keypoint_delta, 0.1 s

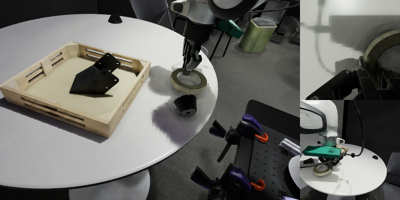R 151 336 515, -1 100 1, 6 1 -100, 20. Camera 366, 6 68 73, 100 -9 0

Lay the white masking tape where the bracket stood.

R503464497505500479503500519
